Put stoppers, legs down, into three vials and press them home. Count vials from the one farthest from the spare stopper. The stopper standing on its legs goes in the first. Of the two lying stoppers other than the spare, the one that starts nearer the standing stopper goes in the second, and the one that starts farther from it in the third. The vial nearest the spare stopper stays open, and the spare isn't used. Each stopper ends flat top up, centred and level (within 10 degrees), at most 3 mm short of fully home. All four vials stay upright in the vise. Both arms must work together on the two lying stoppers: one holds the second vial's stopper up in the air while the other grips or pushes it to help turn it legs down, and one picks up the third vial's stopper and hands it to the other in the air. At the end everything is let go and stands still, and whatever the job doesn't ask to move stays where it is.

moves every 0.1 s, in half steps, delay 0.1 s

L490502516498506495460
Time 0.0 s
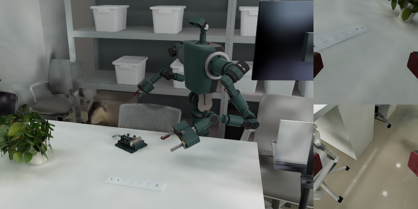C520 R460691806426562472467503594086e574674859 L515688603413536467457474586086e640680658

L476502530495514492460
L455504558490526486460
L440508583487536478474
L432506592485540476487
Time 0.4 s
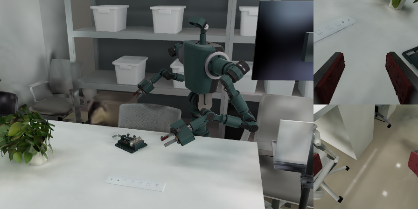C520 R460691806426562472467503594086e574674859 L508690614413544479469482593037e636683652

L429506596485542476495
L429506596485542476500
L429504596485542477500
L427502595485542477500
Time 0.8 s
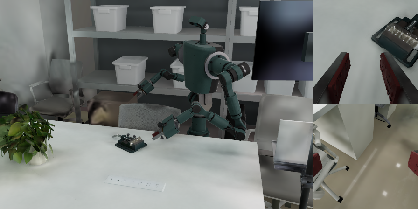C520 R460691806426562472467503594086e574674859 L493693639422562504503496600029e611687635

L425500594485540476500
L425500594485542476500
L425498596485542477500
L425500594485540477500
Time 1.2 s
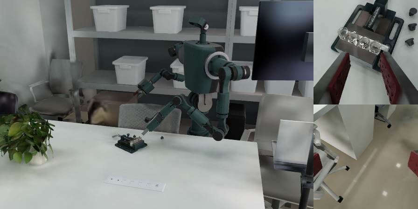C520 R460691806426562472467503594086e574674859 L479697660440578519535504594029e580681629

L425498596487542478500
L427498597487542476500
L427496597487542476500
L430500592489538479500
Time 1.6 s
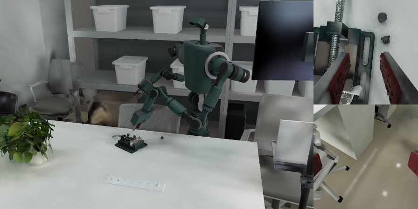C520 R460691806426562472467503594086e574674859 L466700678462589526561503579029e555668634

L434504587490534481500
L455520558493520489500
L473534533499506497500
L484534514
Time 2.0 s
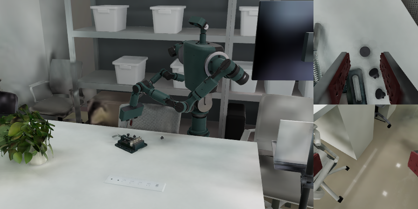C520 R460691806426562472467503594086e574674859 L456704694478594526576499565029e537652646

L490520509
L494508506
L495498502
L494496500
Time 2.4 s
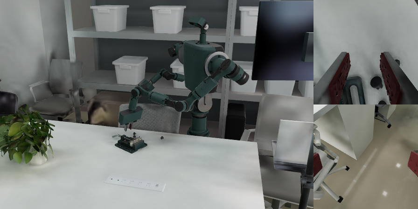C520 R460691806426562472467503594086e574674859 L455709695479594526576499565029e537651647

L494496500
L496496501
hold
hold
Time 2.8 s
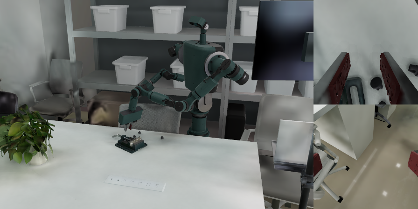C520 R460691806426562472467503594086e574674859 L455709695479594526576499565029e537651648

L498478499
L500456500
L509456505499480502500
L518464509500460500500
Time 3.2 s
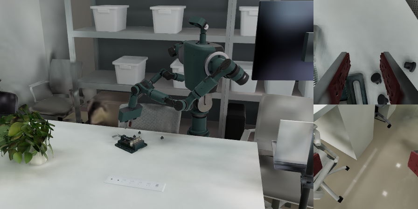C520 R460691806426562472467503594086e574674859 L455701695476594524571500571029e538652649

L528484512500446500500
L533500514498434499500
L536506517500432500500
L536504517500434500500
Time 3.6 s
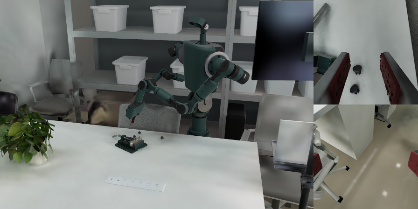C520 R460691806426562472467503594086e574674859 L461700698467594510530500595029e543658656

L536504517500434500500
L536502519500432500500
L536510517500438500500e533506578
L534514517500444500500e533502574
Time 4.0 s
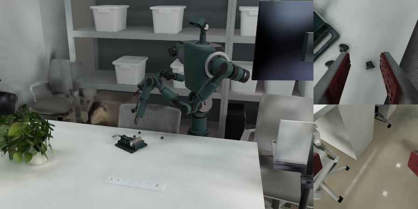C520 R460691806426562472467503594086e574674859 L469700701466594492479500598029e549662668

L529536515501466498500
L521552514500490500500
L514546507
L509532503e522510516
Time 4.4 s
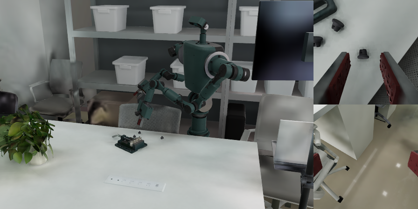C520 R460691806426562472467503594086e574674859 L474709705468594488464500593029e555664676

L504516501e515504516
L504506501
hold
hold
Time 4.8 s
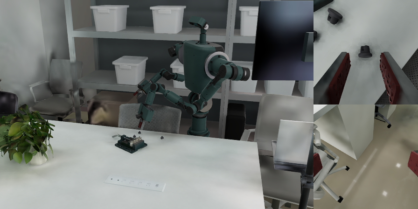C520 R460691806426562472467503594086e574674859 L474711704468594487463500593029e557665677

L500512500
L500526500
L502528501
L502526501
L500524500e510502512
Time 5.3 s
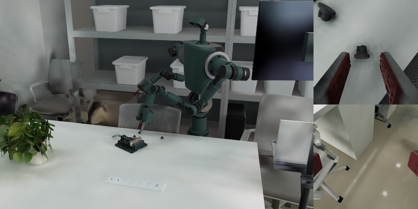C520 R460691806426562472467503594086e574674859 L474716705468594488464500593029e558666677

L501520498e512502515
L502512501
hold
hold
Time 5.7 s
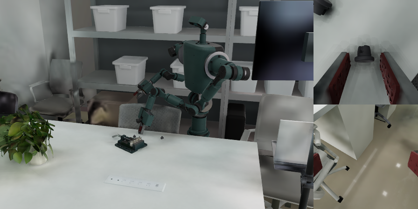C520 R460691806426562472467503594086e574674859 L474719704468594487463500593029e560667678

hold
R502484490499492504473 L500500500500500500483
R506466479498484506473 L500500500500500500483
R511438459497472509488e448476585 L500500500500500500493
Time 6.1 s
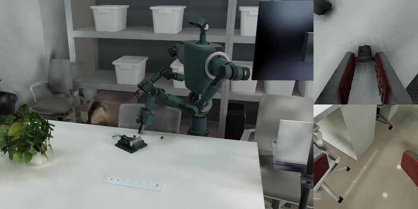C520 R460689805426560469463503593067e572673862 L474719704468594487463500593018e560667678

R513416441495460515500e421464612 L500500500500500500494
R515418429495458515464 L501480498501502498494
R516424421493460512465 L501460496503504497494
R516436408491462512480e385484541 L503432474514524490504
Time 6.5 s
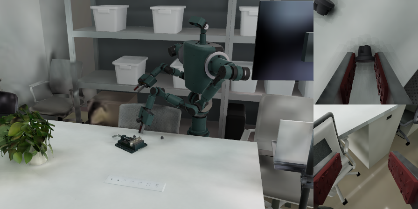C520 R463673791433552447439502579038e556669877 L475717704469594488465500594018e559666678

R515446399492466510495e376486525 L507410451526546482500e474490473
R516460391493468508500 L506400443531550479500e452472468
R516468387491470507500 L507394441533550478500
R517472383492472505500e388510451 L505388440533554480500
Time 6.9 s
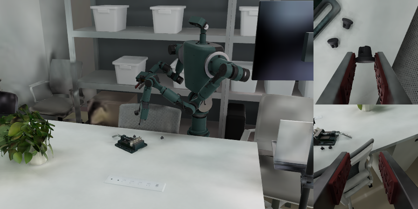C520 R467662769446543427420502560027e532669878 L476697694484597516497483599018e552661672

R518472381492472505500e382498449 L505388440531554479500
R515470382493472508500 L504392442529550479500
R515470382492472505500 L504394442528548481500
R518470381492470505500e405482434 L503410450524540485500
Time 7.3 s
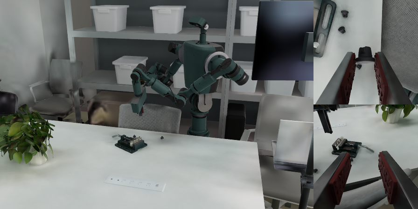C520 R472656739464536414408502539026e508670863 L479672680516589542534455583018e534642657

R518470381492472505500e402468435 L502426458519532488500
R514478390496474516500 L501450473513522492500
R517486395500474523500 L499466480508512496500
R517502406508478541500 L499484491503506497500
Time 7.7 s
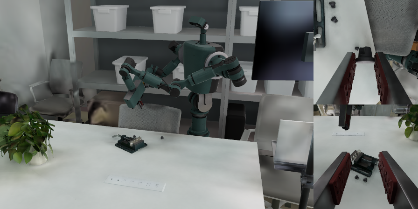C520 R475652718478531408403495522026e492665849 L479662674529583547544445571018e527627647

R516514416516484557500e439458433 L499494497
R517518419517484559500e439448433
R514518420517482564500
R510520427513488547500
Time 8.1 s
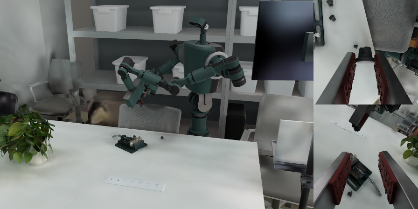C520 R478656699478532408411454505026e481658834 L479660673530583547544444570018e526624646

R505518434507492532500e469460438
R495518437505494517500e470456447
R488518440502498505500
R490514456
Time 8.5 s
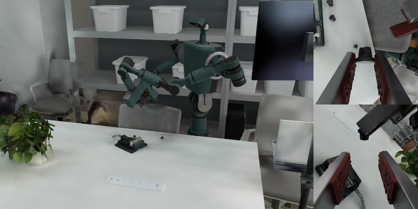C520 R477660683476533409423436497026e475650820 L479660673530583547544444570018e526624646

R496510471e487474476
R497504486e484474490
hold
hold
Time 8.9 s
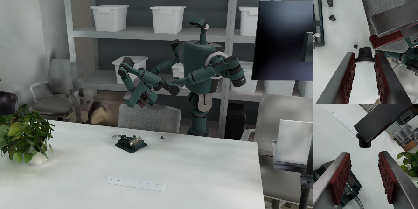C520 R477662679476533409423436497026e474648815 L479660673530583547544444570018e526624646

hold
R500500489
R499500478
R499502478
R497504480e494482483
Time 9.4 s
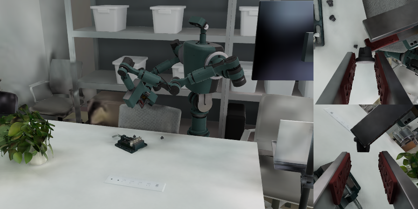C520 R476662676476533409423436497026e474647813 L479660673530583547544444570018e526624646

R498502489500500500480e491484490
R499500497500500500480
R502502501500500500494
hold
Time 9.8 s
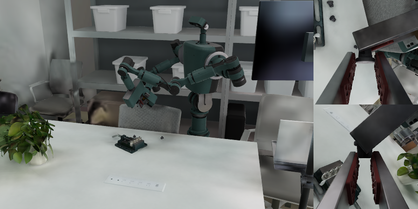C520 R476663675476533409423436497010e474645811 L479660673530583547544444570018e526624646

hold
hold
R500500500500500500504
hold
hold
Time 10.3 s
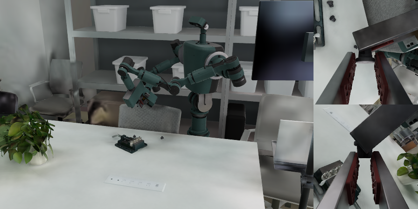C520 R476663675476533409423436497010e475647811 L479660673530583547544444570018e526624646

hold
R500502500496506492500
R502502501492512487500
R504502499488516481500
R504502499485518476500
R504504499482520472500
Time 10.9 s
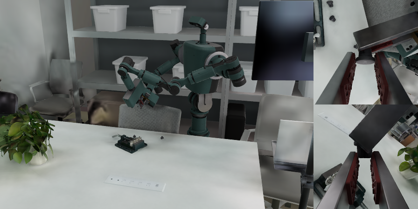C520 R477663675471530409417445509010e480653811 L479660673530583547544444570018e526624646

R505504498481522472500
R507504498481524470500
R507502498482524468500
R508502496481524470500
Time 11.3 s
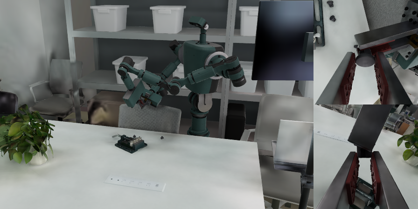C520 R478663674459524412410471533010e494666807 L479660673530583547544444570018e526624646

R507502498481524472500e578542477
R507502498482520472500
R507502498484518473500
R505500498488516481500
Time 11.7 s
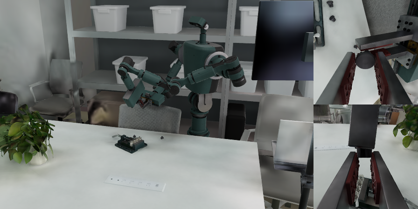C520 R479663674450522416414495550010e508673803 L479660673530583547544444570018e526624646

R503500497489514483500
R503500499495508492500
hold
hold
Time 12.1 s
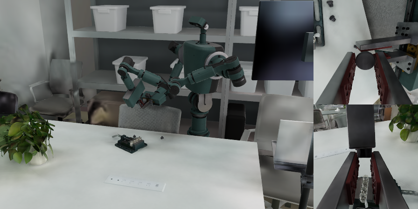C520 R479663674446522419417504556010e513675801 L479660673530583547545444570018e526624646

hold
R500500500500500500516
R500500500500500500516
R500500500500500500506
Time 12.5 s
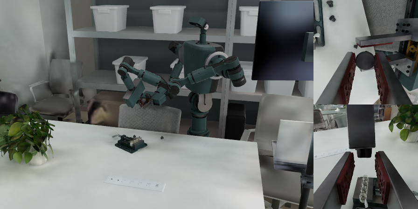C520 R479663674446522419417504556026e513675801 L479660673530583547545444570018e526624646

hold
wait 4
R510496514
R518492528
R524486556501496498500 L497506497499510504500
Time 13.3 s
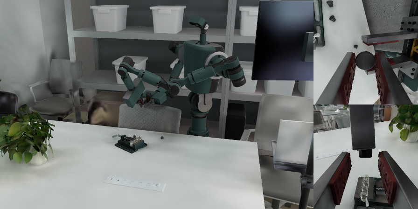C520 R480662676446521419417505556026e513676803 L479660673530583547545444570018e526623646

R531480579503492499500 L496512492499518508500
R502478594504478499500 L492520482499534515500
R474474601506468500500 L485530476497550520500
R464472600508468501500 L483534470494554521500
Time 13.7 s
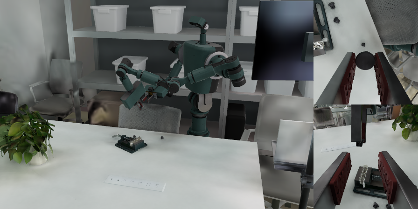C520 R482657696459524412410503543026e505675822 L477665670533586538567450555018e525620645

R467472592508470501500 L483534470496556524500
R473478575506476502500e436444605 L483534470496556524500
R475484563504480501500e455446588 L483536470496556522500
R485490541503486499500 L483538470496556522500
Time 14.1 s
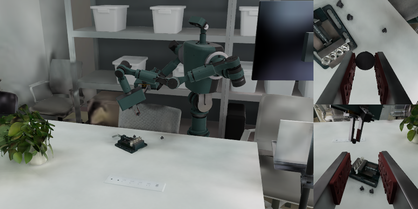C520 R477652712478529407403501523026e489665844 L473672664530593522592466519018e525619643

R488492528502494501500 L482538472496556524500
R495496513 L484538473496558524500
R497500503 L485540471496558522500
Re490490503 L485540471496556522500
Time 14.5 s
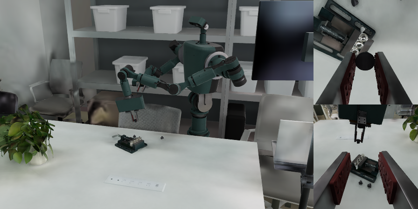C520 R475651716480529406402500521026e486660851 L470680658518598508596484476018e527628640

Re490490503 L485540471496556522500
L484540473496554522500
L484542473495550519500
L489546477498530512500
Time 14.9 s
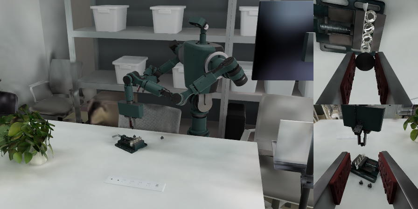C520 R475651716480529406402500521026e485659851 L466689652503600501579498438018e531638635

L494544483501510504500
L495534490
L496526492
L499514497
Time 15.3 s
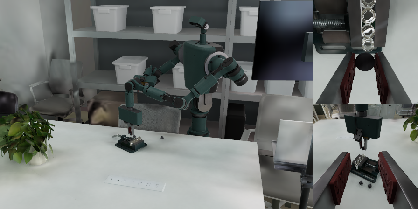C520 R475651716480529406402500521026e485659851 L464696649501600501576500435018e533641632

hold
hold
hold
L501512498
L501524496
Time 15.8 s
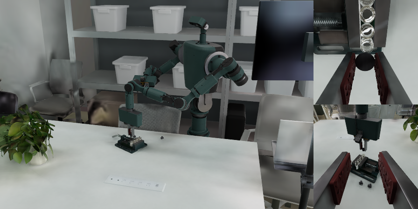C520 R475651716480529406402500521026e485659851 L464697649501600501576500435018e533642632

L503524497
L503522499
L500520500
L500516500
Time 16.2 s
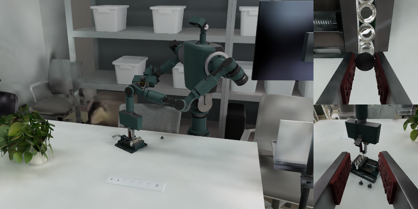C520 R475651716480529406402500521026e485659851 L465703649501600501576500435018e535644632

L500516500
L500516500
L500508500
hold
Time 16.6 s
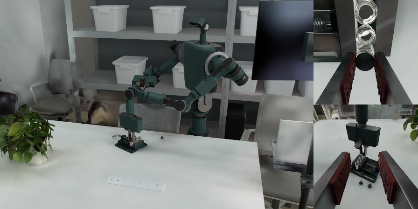C520 R475651716480529406402500521026e485659851 L465706649501600501576500435018e535645632

hold
hold
L500500500499502502514
L500498500499502502509
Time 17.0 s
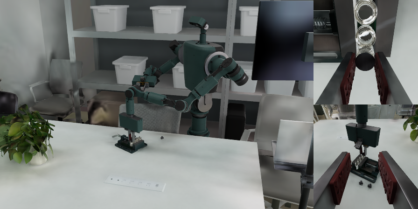C520 R475651716480529406402500521026e485659851 L465706649501600500575500434026e535645632

L500492500
L500486500
L500484500
L500486500
